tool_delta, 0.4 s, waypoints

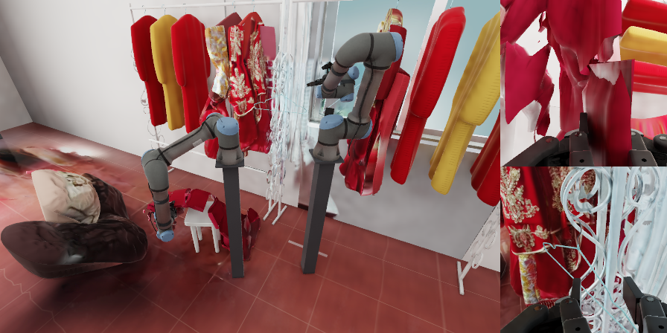R 395 401 1699, -63 36 69, 74 0 68, 39. L -583 1178 1420, -3 0 100, -18 -98 -1, 24. Camera 1756, -1 52 85, 100 2 0

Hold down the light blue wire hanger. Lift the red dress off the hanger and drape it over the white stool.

R500500500500500500499 L517446499511499488476
